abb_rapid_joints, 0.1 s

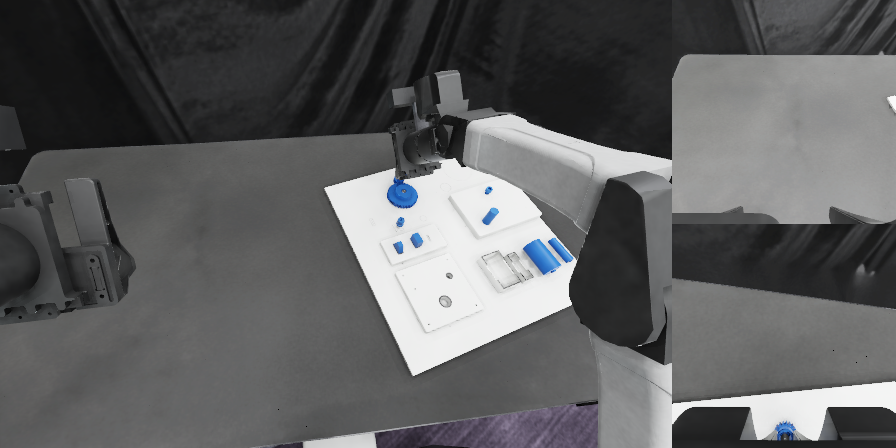R joints 6 135 109 -24 0 0, 573 -190 35, 64 7 -77, 11 -99 0, 12. L joints 0 71 71 -43 1 1, 330 246 232, 73 -1 -68, -3 -100 -1, 74. Camera 157 40 536, 53 -13 -84, -17 -98 4
T_ROB_R: MoveAbsJ [6.2,135.5,108.8,-23.7,0.0,0.0], vmax, fine, tool0;
T_ROB_R: g_MoveTo 12.4;
T_ROB_L: MoveAbsJ [-0.2,71.4,71.4,-42.7,0.5,1.0], vmax, fine, tool0;
T_ROB_L: g_MoveTo 73.6;

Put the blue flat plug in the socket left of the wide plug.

T_ROB_R: g_MoveTo 29.3;
